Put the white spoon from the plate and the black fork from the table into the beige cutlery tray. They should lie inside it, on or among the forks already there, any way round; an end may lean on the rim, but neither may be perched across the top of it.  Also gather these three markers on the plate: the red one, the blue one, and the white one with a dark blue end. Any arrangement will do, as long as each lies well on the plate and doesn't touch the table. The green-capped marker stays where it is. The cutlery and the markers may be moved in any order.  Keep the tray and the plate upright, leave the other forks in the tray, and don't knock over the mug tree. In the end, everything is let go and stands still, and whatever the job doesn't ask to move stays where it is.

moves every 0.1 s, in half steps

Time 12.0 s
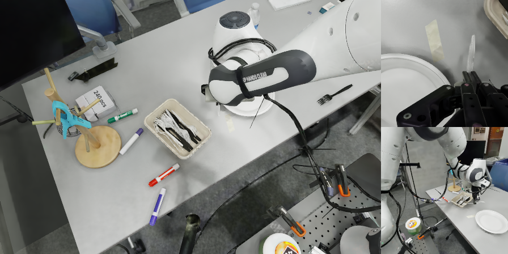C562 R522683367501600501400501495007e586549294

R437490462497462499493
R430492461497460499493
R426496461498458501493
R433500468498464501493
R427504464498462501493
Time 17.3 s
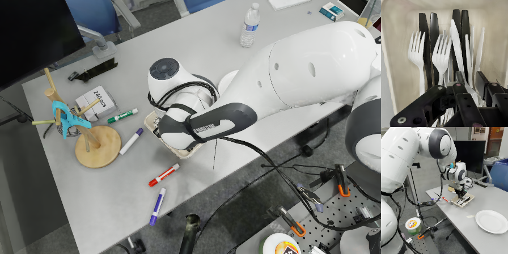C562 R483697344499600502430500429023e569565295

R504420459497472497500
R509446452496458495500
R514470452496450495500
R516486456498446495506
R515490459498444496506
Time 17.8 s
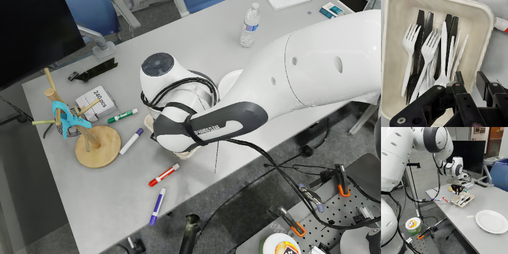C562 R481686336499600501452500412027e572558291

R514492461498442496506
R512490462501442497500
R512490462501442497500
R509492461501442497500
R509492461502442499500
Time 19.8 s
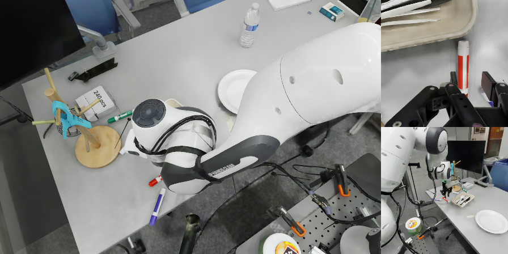C562 R481694310501600499560498420038e572558291

R484524494
R485522496
R486522498
R487522499
R486516504504502505500
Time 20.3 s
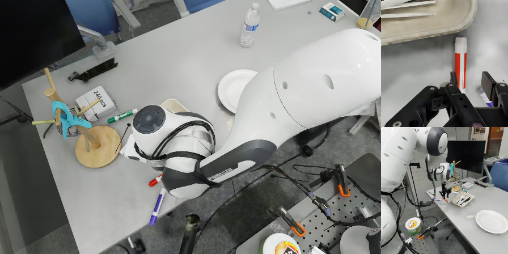C562 R481697308501600498561498421038e571559292

R487512506504502505500
R488508507504504505500
R488506507503504503500
R488506507
R487506506
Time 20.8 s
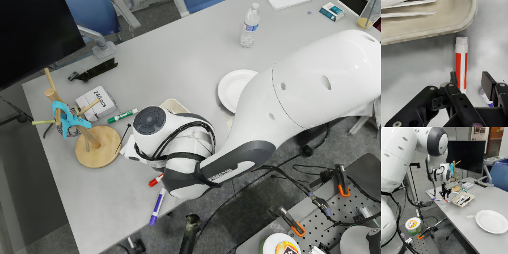C562 R481697308501600499560499420038e571560292

R489506505
R491504504
R493502503
R493500503
R495500502
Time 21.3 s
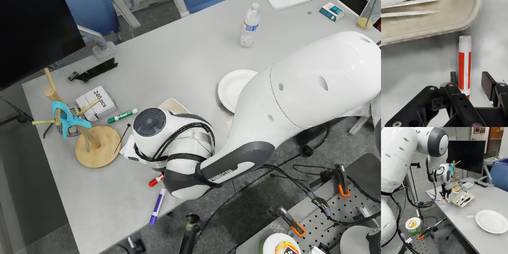C562 R480698309500600500559500420038e571561292

hold
hold
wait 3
R501508502500496500500
R501518506500494500500
R501524506500494500500
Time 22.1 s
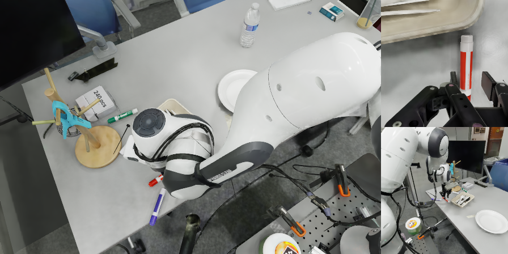C562 R479699309500600500560500420038e570561292

R499526507500494500500
R498526505
R495526504
R495522504
R497516503
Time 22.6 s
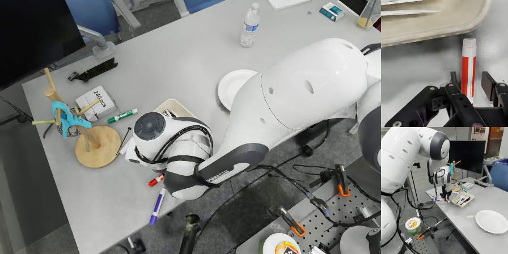C562 R479704309500600500561500421038e569564294

R497510503
R497506503
R497504503
R499502503
R499502503501496502461
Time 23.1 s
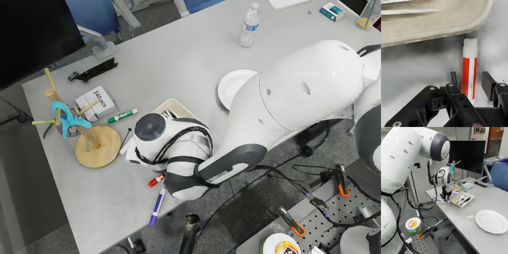C562 R479705309500600500561500421037e568565294

R499502503501496502461
R499502503501496502464
R501502502500498500474
R502500499500498500482
R502500499500500500483
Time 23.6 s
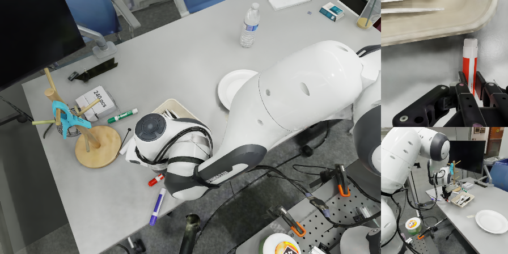C562 R479705310500600500562501421017e568565293

R502500499500500500483
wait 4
R502486499
R502472499
R502444499
R504418498
R505392498
R514378492
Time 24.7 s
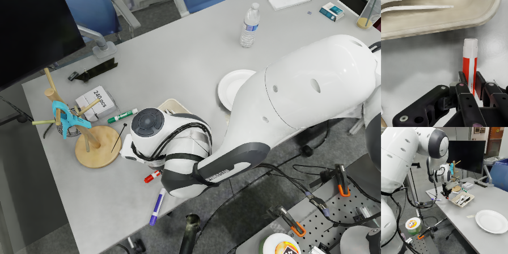C562 R476697311497600502562504422017e570562292

R523402488496500495490
R527434488495500493490
R531464486495502493490
R529482487493502494490
R527488486493502494490
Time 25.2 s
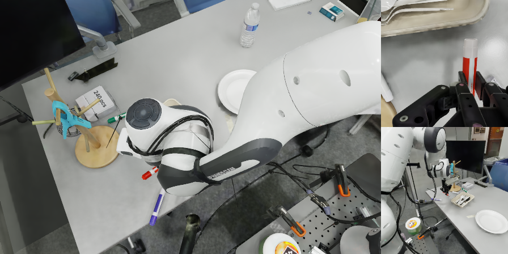C562 R477689311498600503563504422017e573556290

R523486488493502494490
R518484492494502496490
R511484495
R507488497
R504494498
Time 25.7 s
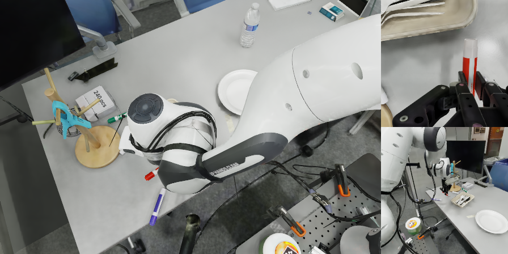C562 R479687310500600500562500421017e575555290

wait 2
R498504501
R496504502
R496504502
R496502502
R496502502
R496502502
R496502502
R513496525501498502490
R532488547
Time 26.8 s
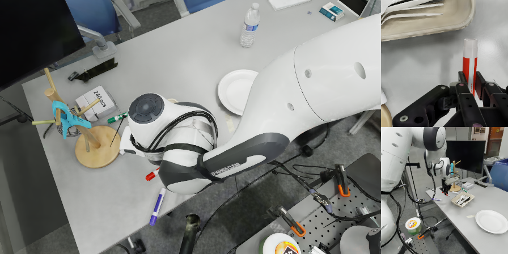C562 R480686311500600500562500422017e576554290

R547480567501496502490
R560478576501496502490
R565478578503494501490
R567480573503494501490
R551484552
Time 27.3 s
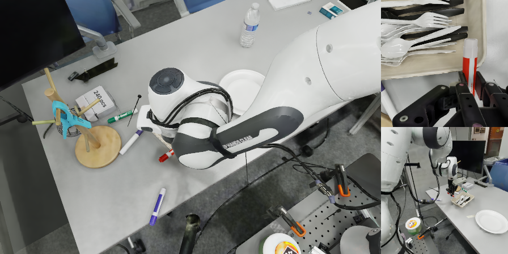C562 R489684324500600500564500423017e581552293

R550488550501494502490
R551492552501494502490
R558494562501494502490
R548496553
R549496557502496504490
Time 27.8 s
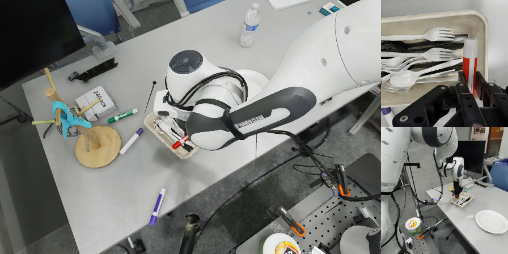C562 R499684336501600499566499425017e586551296

R550498559502494504490
R555498565502494504490
R544496555502494504490
R546496559503494503490
R546498560503494503490
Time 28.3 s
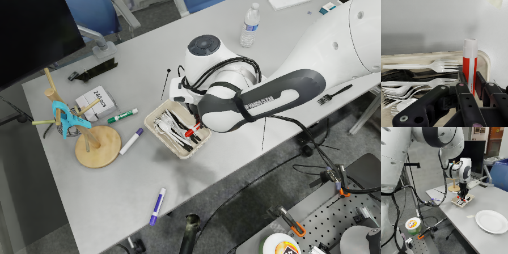C562 R509684348501600499569498427017e591551300

R552498569503494503490
R541498558502496505490
R543498562502496505490
R542498567502496505490
R546500574504494505490
